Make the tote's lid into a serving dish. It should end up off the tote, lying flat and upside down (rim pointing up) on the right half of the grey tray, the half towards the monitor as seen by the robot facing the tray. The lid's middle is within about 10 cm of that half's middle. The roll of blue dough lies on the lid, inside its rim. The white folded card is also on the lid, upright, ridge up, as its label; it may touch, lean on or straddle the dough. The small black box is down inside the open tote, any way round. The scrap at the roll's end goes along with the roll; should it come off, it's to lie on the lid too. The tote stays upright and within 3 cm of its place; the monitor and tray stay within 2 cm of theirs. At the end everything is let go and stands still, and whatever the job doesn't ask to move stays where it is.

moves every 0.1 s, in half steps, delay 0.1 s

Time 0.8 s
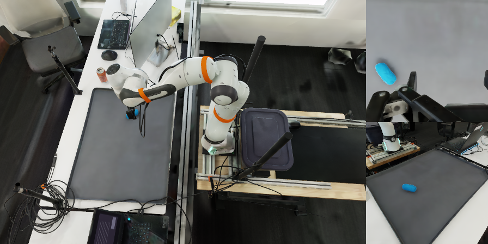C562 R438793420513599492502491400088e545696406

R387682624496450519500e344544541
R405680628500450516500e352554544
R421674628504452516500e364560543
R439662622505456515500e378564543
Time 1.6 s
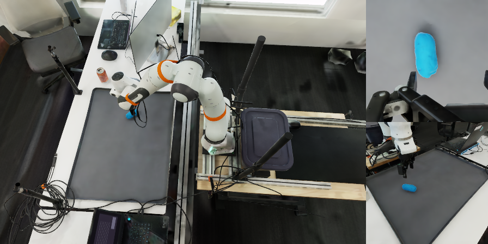C562 R421843454503600498545497411088e510709417

R476528533503488506500e474520508
R478506517501494505500
R481494510501496505500
R482492508500498504500
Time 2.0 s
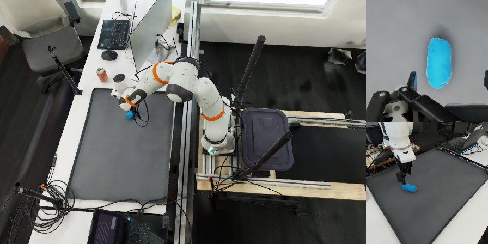C562 R420850459503600500551499414088e505713419

R484492507
R487494506
R490496506
R493500505
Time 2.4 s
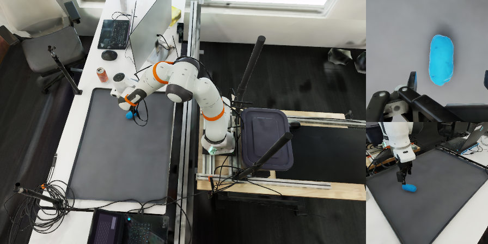C562 R419849459501600500551499414088e505713419

R496502502
hold
hold
hold
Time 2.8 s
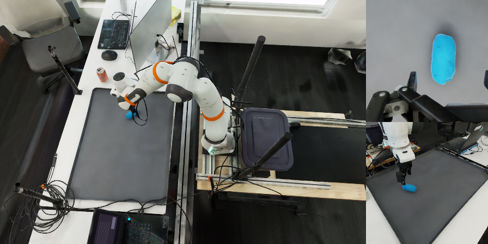C562 R418849460501600500551499414088e505713419

hold
hold
hold
hold
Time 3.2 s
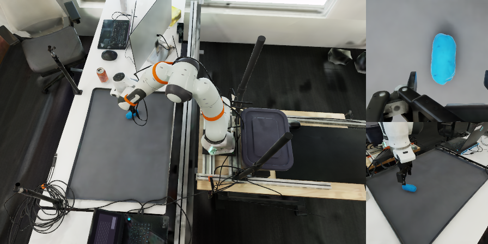C562 R418849460501600500551500414088e504714419

R500528500500502500490
R499558497500502500490
R499586497500504500493
R499578497
R498578496
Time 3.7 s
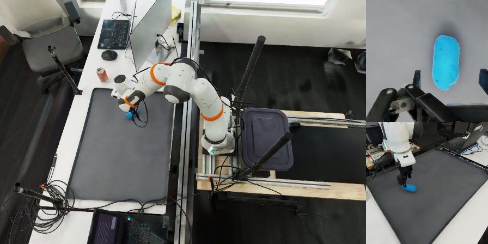C562 R418855460500600500550500414078e502716420

R496572495
R492554493
R492544493
R492524493499500502460
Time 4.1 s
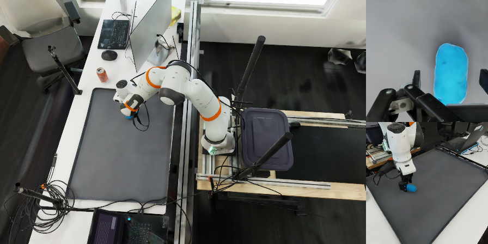C562 R419867460501600501550500413079e496721421

R492510493498500503460
R494502494496500502460
R495498493496500502460
R496498491497500501460
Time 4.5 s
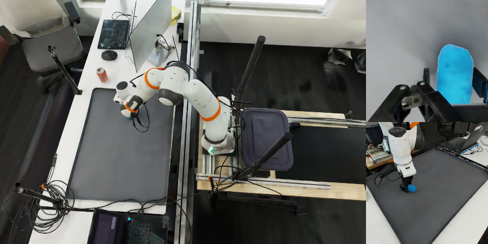C562 R418868460501600501549501413052e495723421

R497498494497498501460
R499500495497500501462
R499500495497500501464
R499500495497500501464
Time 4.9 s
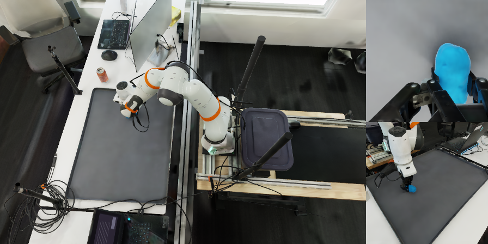C562 R418868460500600501550501413037e495723421

R499500495497500501464
R499500495
R499500495
R499500495
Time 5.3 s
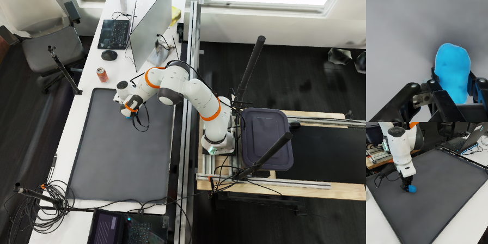C562 R418868460500600500549500413037e495723422

R499500495
R499476495
R499452495
R500430496
R506412497
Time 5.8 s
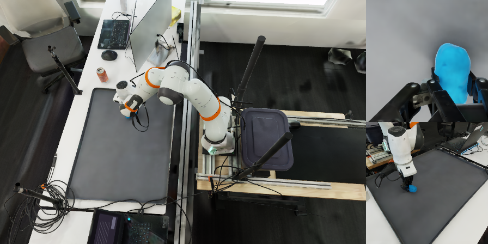C562 R416867459499600500550500413037e496722422

R515400502
R520396502
R526420503501500494490
R529446505504500493490
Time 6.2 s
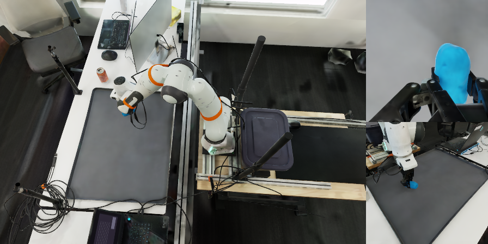C562 R414856458497600499550500413037e500718421

R533470507504502493490
R533484507504502493490
R533488507504502493490
R530486508504502493490
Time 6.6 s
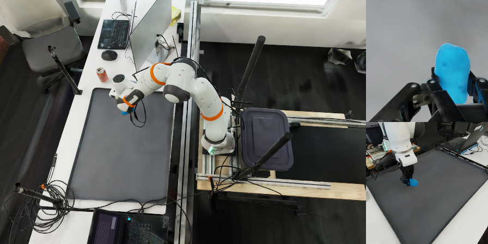C562 R414853458497600498551500414037e502716420

R525484505503504495490
R516484500
R509488496
R505494496
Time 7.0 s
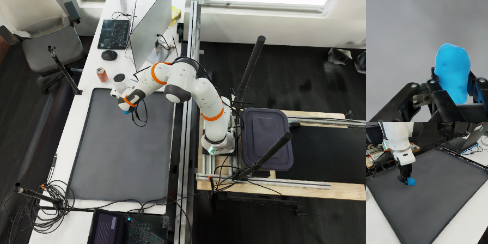C562 R417851460500600500550500413037e503714420

hold
R499504502
R498506503
R495504504
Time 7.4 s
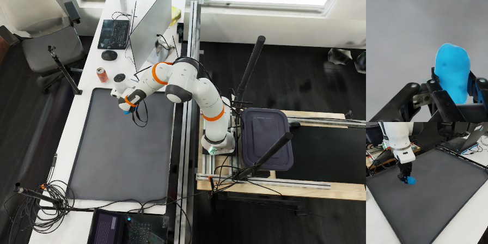C562 R418850459500600500549500413037e504713418

R496504502
R495504501
R495504501
R495504501
R495504501
R497504473
R501504443
R504506414
R505502424
R508498419
R512492419
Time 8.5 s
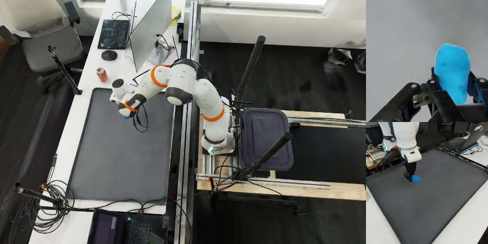C562 R418852448502600499550498413037e504713415

R514488411
R513488429
R514486425
R514488420
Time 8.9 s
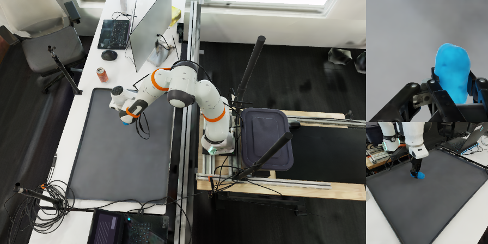C562 R419852438502600500550499413037e505712412

R515488410
R513490429
R514490425
R513490422
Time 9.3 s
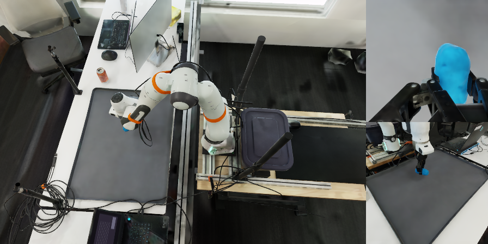C562 R420852427502600500550499413037e507710409

R514490411
R511488430
R512488424
R513488422
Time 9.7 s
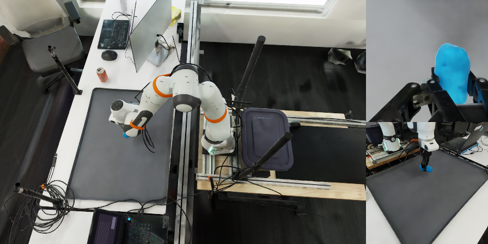C562 R422853414502600500550499413037e508709405

R514490411
R511490430
R511490425
R512490424
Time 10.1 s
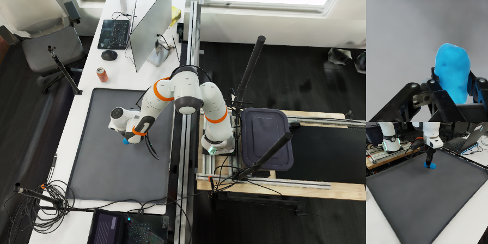C562 R423853404502600500550499413037e509709402

R513490413
R511490430
R511492425
R510492423
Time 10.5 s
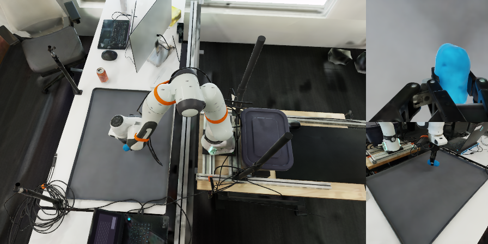C562 R424853391502600500550499413036e510708398

R512494415
R512508408
R511522409
R509526429
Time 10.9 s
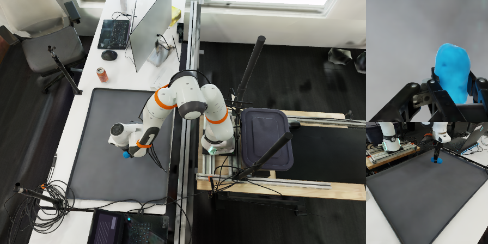C562 R426853379502600500550500413036e510709395

R502544457
R498552480
R495556493
R493552496
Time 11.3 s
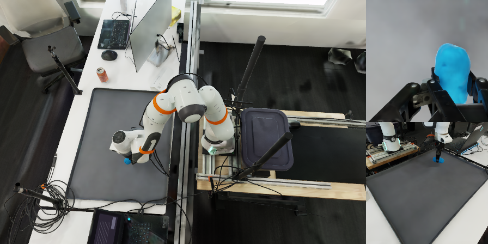C562 R427858374502600501550500413036e508711392

R491544495
R490534494
R488528493
R486522492
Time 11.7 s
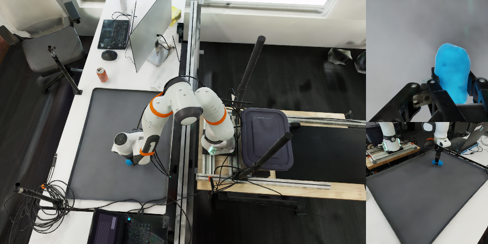C562 R428864374502600501550500413036e505713391

R487522490
R487524490
R487522490
R487518490
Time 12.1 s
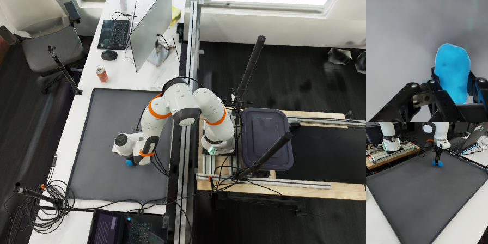C562 R428866374502600501550500413036e503714391

R487512490
R487508490
R487504490
R491504492
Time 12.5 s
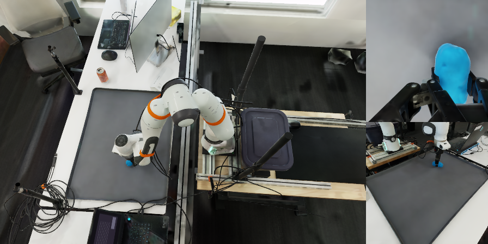C562 R427867373501600501550500413036e502715391

R494504494
hold
hold
hold
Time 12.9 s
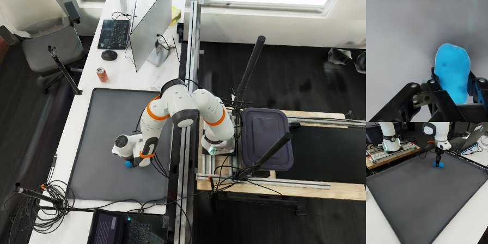C562 R426868372500600500550500413036e501716390

hold
hold
hold
hold
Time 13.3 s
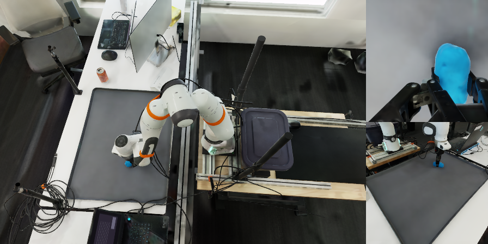C562 R426868373500600500549500413036e501716391

R502498501500500500529
R502498501500500500529
R502498501500500500529
R502498501500500500521
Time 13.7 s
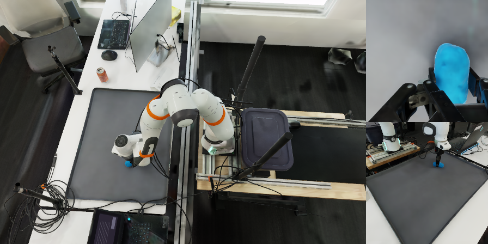C562 R426868373500600500549500413053e501716391

R502498501500500500513
hold
hold
hold
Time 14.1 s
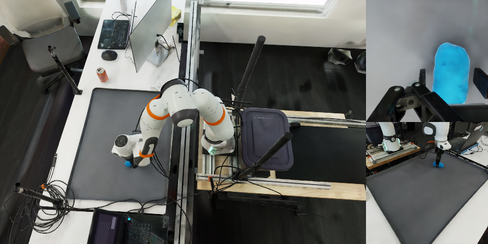C562 R426868373500600500549500413066e502716391

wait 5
R504458498
R504416493501498498500
R508408466498492496522
R516414440498486492522
R521438431498482492519
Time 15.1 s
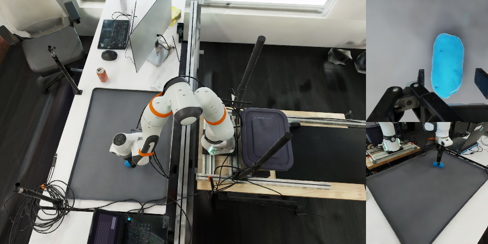C562 R424860371499600499550500413073e505713391

R524462419499478490510
R521480413499476490500
R516488412498476487500
R511494430499480490500
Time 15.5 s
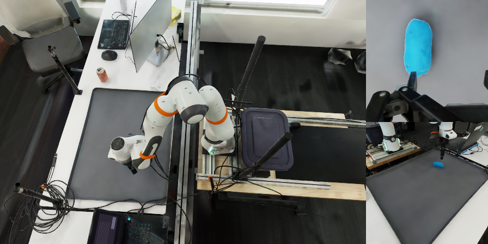C562 R427853359501600497557497418088e510710391

R506496439499484490500
R505502447499484490500
R503504451499486490500
R502506453499486490500
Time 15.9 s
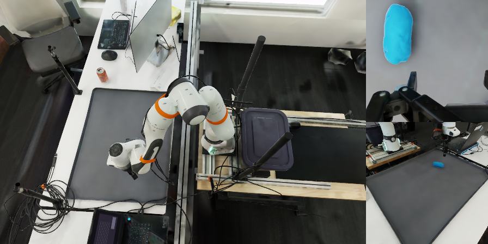C562 R428850351503600497563496422088e510710389

R502508457498488492500
R503510463498490492500
R504510465498492492500
R505510468499492490500
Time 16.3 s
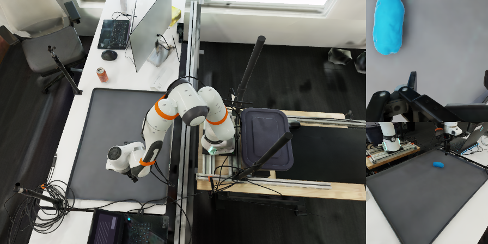C562 R428850346504600496566494425088e509710388

R503508467499492490500
R503508467498492492500
R503510471500494493500
R504510477500494493500
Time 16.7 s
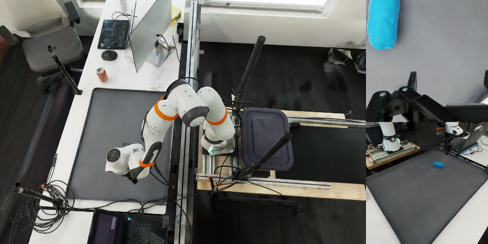C562 R428849343505600496568494427088e509711387

R504512481500496493500
R504510486500496493500
R503510488500496493500
R503510488500496493500
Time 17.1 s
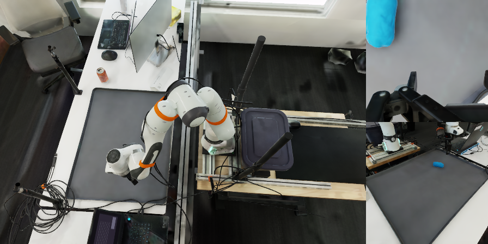C562 R428849342506600496569493427088e509711387

R503510488499498495500
R501508491
R499506497
hold
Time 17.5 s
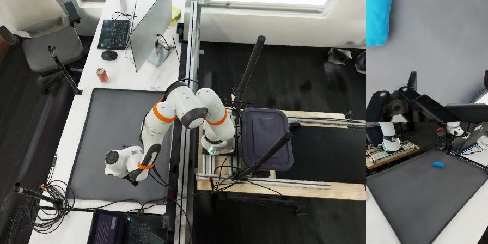C562 R429851340508600495569491428088e507712386

R497498505
R500496504
R501496503
hold
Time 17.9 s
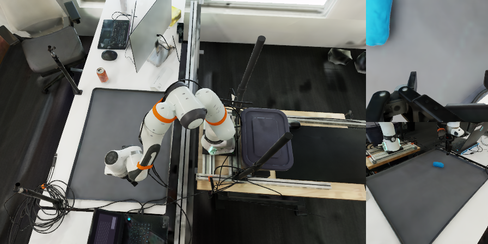C562 R428851341508600495569491428088e507712386

R502498501
R502498501
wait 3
R505494496500498500500e504498500
R508482479501494498500e508496498
R516464452499488497500e514492496
R526438420499480495500e520488493
R538412390497470494500e527484493
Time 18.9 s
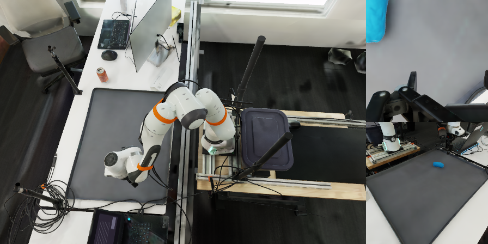C562 R430849337510599496571490430088e508712385

R554388367497462494500e536480491
R571366354498456492500e541476489
R590346349498450492500e547476490
R608328350500446493500e550474490
